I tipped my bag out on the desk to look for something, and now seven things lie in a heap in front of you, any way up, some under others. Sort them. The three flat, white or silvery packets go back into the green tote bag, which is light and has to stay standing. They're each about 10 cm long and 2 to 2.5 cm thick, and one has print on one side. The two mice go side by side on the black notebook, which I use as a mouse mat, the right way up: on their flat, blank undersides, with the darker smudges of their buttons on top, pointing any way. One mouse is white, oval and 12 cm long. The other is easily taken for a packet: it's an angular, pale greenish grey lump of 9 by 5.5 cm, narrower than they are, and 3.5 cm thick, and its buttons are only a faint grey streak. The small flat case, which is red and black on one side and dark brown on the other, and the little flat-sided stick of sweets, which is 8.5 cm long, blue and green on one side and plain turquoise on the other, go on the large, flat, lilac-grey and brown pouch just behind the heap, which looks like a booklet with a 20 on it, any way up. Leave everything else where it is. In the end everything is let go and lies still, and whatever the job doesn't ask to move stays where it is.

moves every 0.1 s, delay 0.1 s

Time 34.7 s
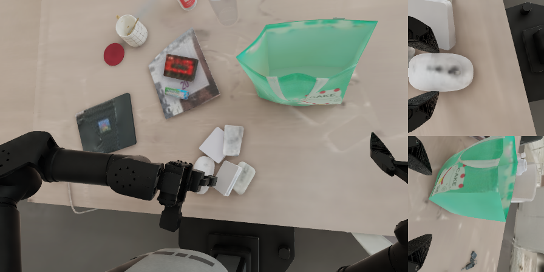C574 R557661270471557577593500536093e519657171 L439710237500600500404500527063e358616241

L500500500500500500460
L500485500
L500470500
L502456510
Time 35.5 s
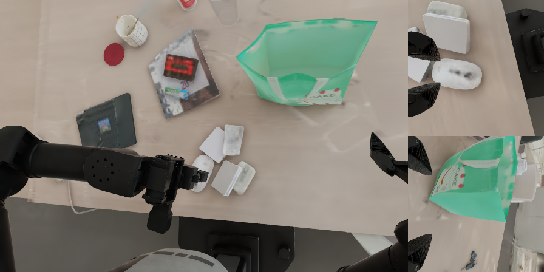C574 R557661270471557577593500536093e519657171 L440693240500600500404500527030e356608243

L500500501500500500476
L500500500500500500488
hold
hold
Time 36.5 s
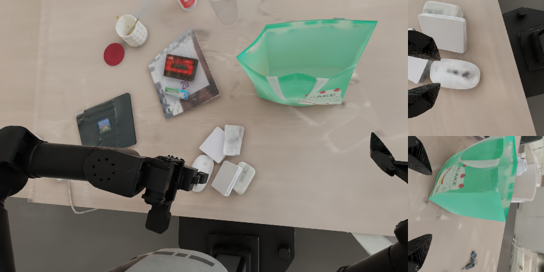C574 R557661270471557577593500536093e519657171 L439694239501600499405501531043e356608243

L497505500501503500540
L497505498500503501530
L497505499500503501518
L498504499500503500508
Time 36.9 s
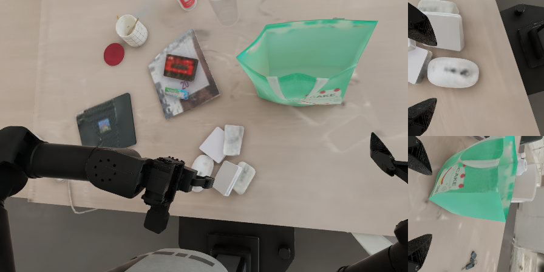C574 R557661270471557577593500536093e519657171 L438696239500600500406500535088e356608243

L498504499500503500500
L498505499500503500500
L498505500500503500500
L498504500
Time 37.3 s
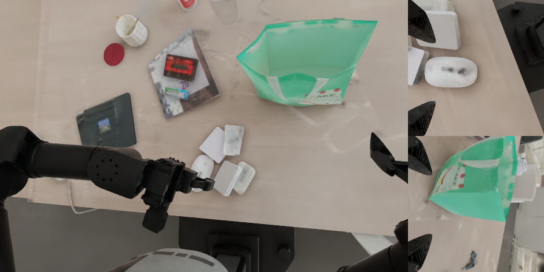C574 R557661270471557577593500536093e519657171 L438698238500600499408501539093e356608243

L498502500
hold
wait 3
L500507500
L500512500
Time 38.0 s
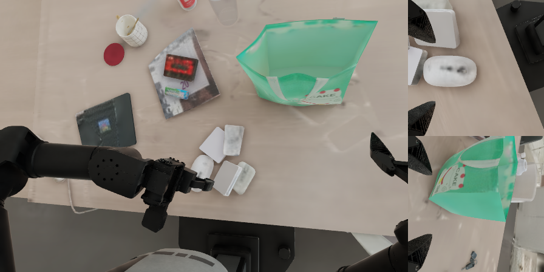C574 R557661270471557577593500536093e519657171 L437699239501600500408501540093e356609243

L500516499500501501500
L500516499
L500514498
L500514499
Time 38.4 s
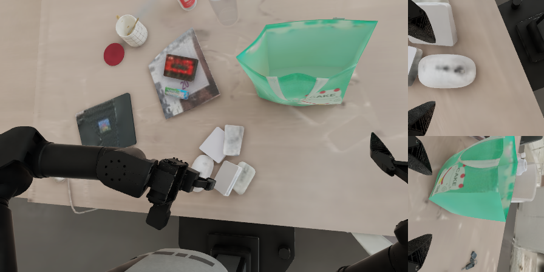C574 R557661270471557577593500536093e519657171 L437704238500600500409500541093e357611243

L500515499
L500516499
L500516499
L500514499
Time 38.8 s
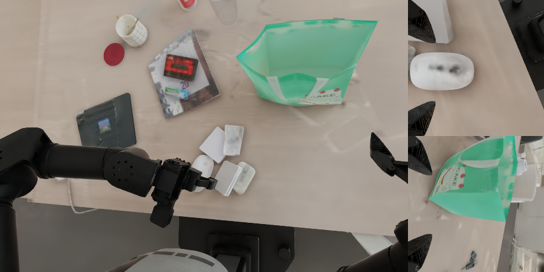C574 R557661270471557577593500536093e519657171 L437711238500600500409500541093e358613242

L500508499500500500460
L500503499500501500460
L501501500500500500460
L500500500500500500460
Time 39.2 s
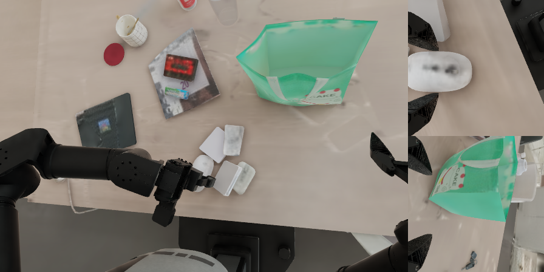C574 R557661270471557577593500536093e519657171 L437713238500600500409500541063e359614242

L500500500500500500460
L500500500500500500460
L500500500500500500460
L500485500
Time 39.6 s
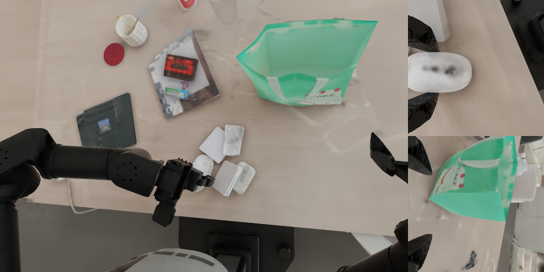C574 R557661270471557577593500536093e519657171 L437713238500600500409500541063e358613242

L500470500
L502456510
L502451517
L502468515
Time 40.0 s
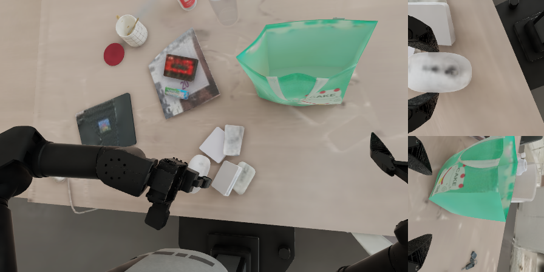C574 R557661270471557577593500536093e519657171 L437698240499600499409500541063e357609243

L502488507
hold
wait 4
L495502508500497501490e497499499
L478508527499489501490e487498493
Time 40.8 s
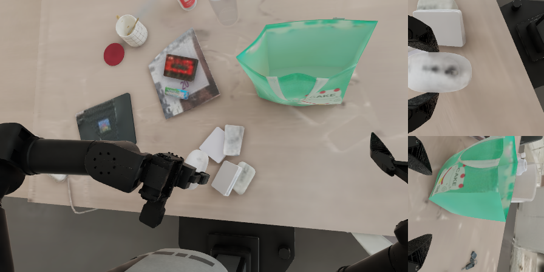C574 R557661270471557577593500536093e519657171 L437696242500600500408500540063e354605243

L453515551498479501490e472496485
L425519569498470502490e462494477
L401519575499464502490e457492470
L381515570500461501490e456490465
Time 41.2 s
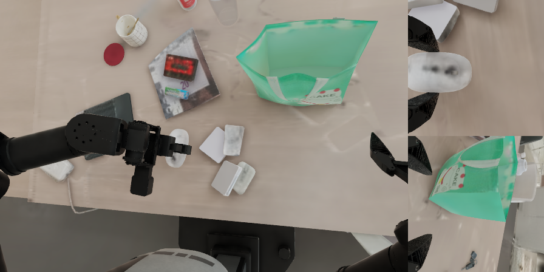C574 R557661270471557577593500536093e519657171 L417701263499600497401500511063e345604238

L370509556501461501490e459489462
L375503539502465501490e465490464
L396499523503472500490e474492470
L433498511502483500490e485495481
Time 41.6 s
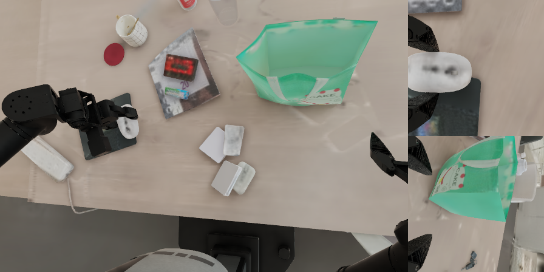C574 R557661270471557577593500536093e519657171 L366704285501600499409500459063e329600224

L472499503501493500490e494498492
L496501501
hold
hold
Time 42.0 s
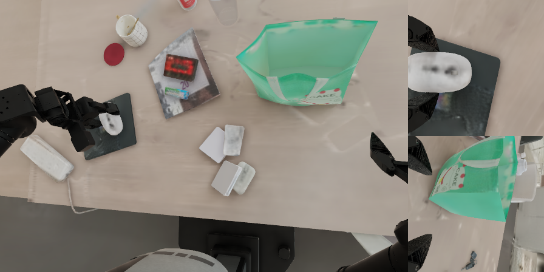C574 R557661270471557577593500536093e519657171 L359703286501600500412501453063e326599221

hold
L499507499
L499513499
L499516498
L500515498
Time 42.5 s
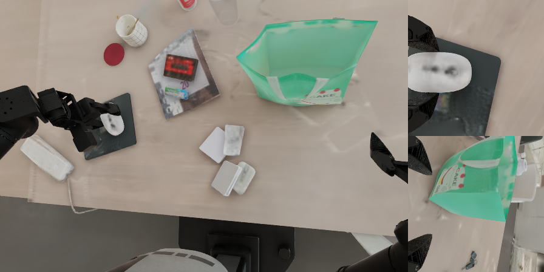C574 R557661270471557577593500536093e519657171 L359707286501600500412501453063e327600221

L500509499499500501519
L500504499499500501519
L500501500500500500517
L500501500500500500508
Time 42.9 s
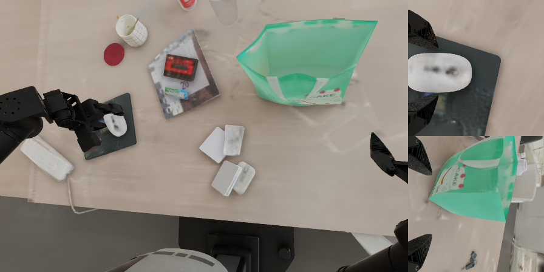C574 R557661270471557577593500536093e519657171 L359709286501600500412500453079e328601222

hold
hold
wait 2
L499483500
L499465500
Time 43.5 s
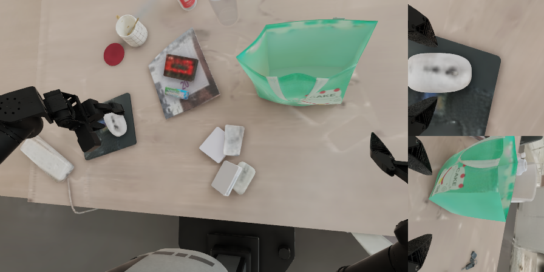C574 R557661270471557577593500536093e519657171 L358708285500600499412499453081e327600221

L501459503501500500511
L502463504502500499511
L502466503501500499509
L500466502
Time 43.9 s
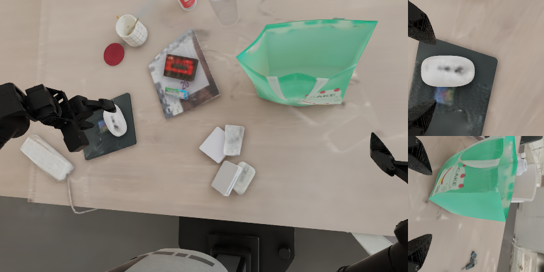C574 R557661270471557577593500536093e519657171 L358693285500600499412499453091e324596219

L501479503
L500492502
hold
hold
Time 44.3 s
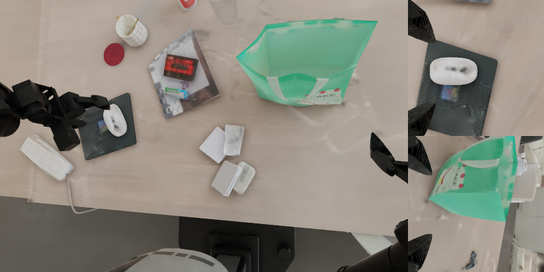C574 R557661270471557577593500536093e520657170 L358688286500600499412500453092e323594217

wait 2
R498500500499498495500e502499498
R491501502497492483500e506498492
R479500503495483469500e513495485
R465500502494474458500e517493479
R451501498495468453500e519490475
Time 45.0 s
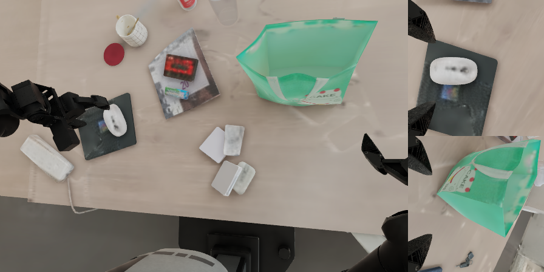C574 R551661271482572567577468555093e524655165 L358688286500600500412500453092e323594217

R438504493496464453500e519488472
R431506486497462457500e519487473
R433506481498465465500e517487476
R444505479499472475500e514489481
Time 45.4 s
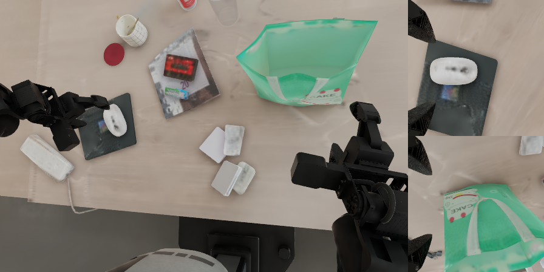C574 R527662268500581559512442581093e530651156 L358688286500600500412500453092e323594217

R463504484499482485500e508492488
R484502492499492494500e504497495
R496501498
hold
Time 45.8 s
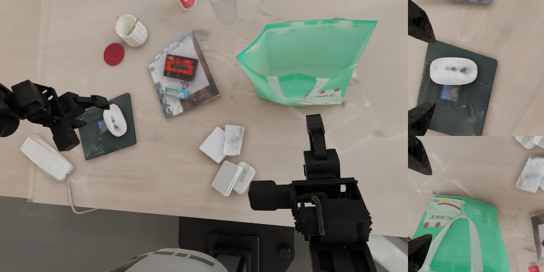C574 R517663264501582558491443581093e533649153 L358688286500600500412500453092e323594217

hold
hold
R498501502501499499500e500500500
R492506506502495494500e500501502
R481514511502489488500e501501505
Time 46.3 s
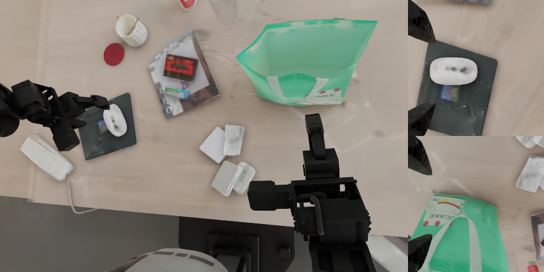C574 R517663265502581559489442581093e533649153 L358688286500600500412500453092e323594217

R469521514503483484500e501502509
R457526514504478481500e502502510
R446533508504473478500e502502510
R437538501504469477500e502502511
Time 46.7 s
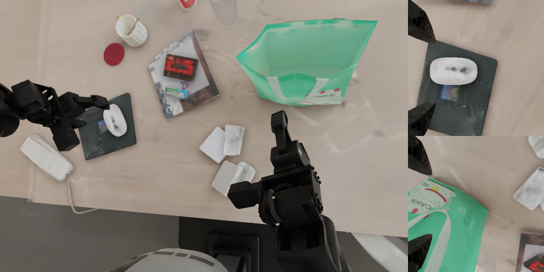C574 R502673272507576565448447567093e534650156 L358688286500600500412500453092e323594217

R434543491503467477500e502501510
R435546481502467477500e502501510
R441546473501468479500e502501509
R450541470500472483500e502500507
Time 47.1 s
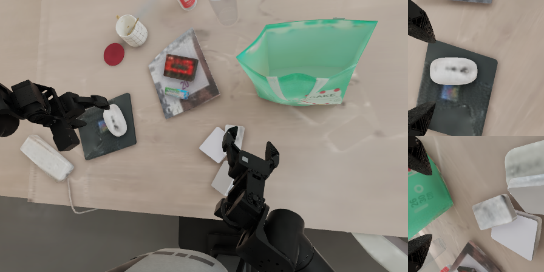C574 R476690267500572569410469532093e535650159 L358688286500600500412500453092e323594217

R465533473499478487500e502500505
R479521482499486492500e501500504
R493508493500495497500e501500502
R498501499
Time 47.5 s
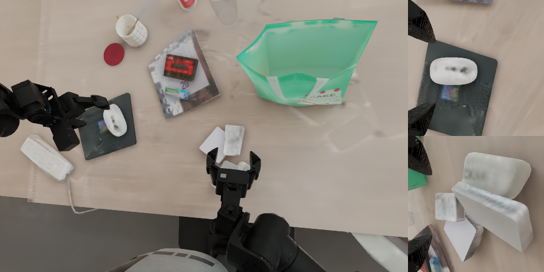C574 R467699259495574568403481513093e535650161 L358688286500600500412500453092e323594217

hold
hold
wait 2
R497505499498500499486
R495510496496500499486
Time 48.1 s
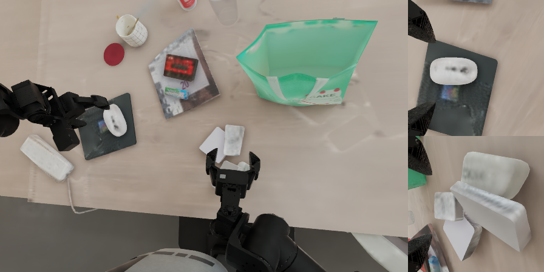C574 R467700259495574567402482513091e535650161 L358688286500600500412500453092e323594217

R495507497497500500488
R497509499499500500495
R498507499
R498504499
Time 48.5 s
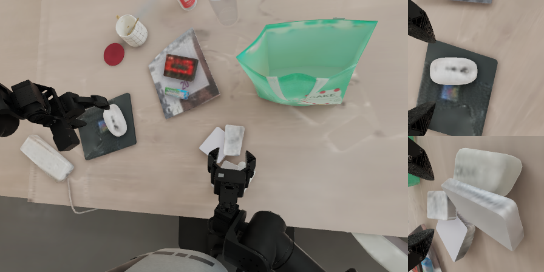C574 R465703259495576565402483513079e533651162 L358688286500600500412500453092e323594217

R499500499
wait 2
R499500498495499501500
R499500497489498501500
R500502504494499501500
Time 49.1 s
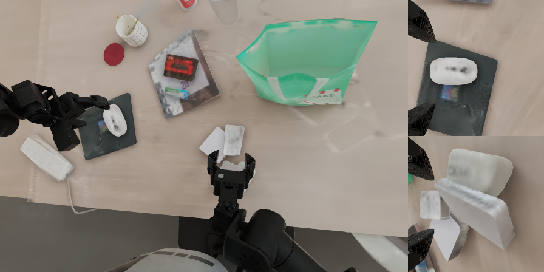C574 R465704256494580560402483513079e533652163 L358688286500600500412500453092e323594217

R500508507
R499516500
R498511498
R498505499499500500460
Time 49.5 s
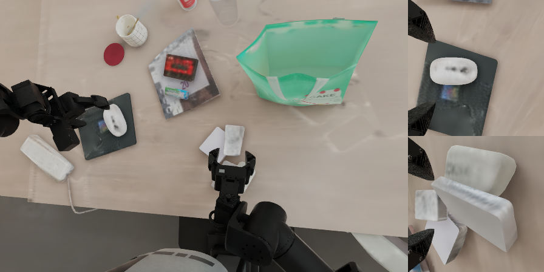C574 R464707258493581558402483513079e532652165 L358688286500600500412500453092e323594217

R499501500500500500460
R500500500500500500460
R500500500500500500460
R500500500500500500460
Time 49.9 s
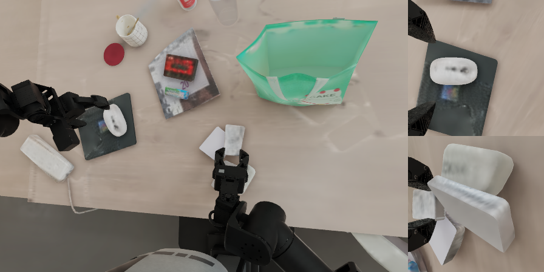C574 R464708258493581558402483513043e532653165 L358688286500600500412500453092e323594217

R500500500500500500460
R500500500500500500460
R500485504
R500470508
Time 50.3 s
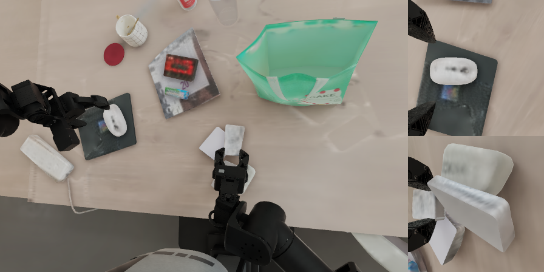C574 R464707257493582557402483513043e532653166 L358688286500600500412500453092e323594217

R499455516
R499449518
R499443519501495498490
R499440518501489496490
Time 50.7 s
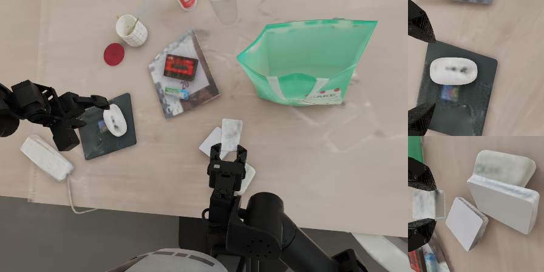C574 R464692261493583556402484511043e531653174 L358688286500600500412500453092e323594217

R500440530501486497490
R500444538501485498490
R504446544499486495490e517460585
R504447542496485492490e525436592
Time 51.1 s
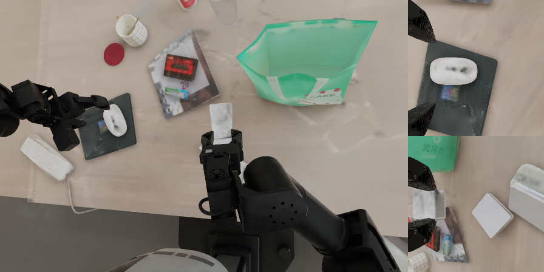C574 R463668272484586549401488489043e533644203 L358688286500600500412500453092e323594217

R505447543492487490490
R505447542489490490490
R504446542486497494490e496412561
R505446541485503496490
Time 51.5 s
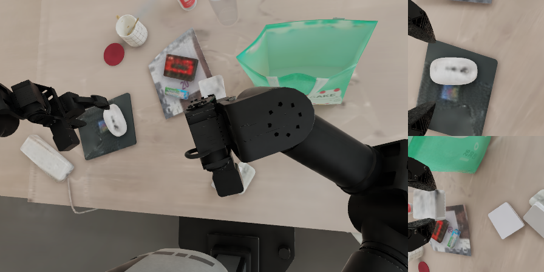C574 R464648285485594529403493475043e537615232 L358688286500600500412500453092e323594217

R504446541486509498490
R502448539487511500490
R503468526494508500490
R503488512500503499490
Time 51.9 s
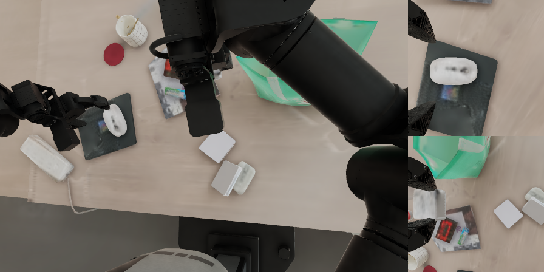C574 R466630299488598514401489488043e532593243 L358688286500600500412500453092e323594217

hold
hold
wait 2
R504500501499501499490e502497499
R517501502498504498490e509490497
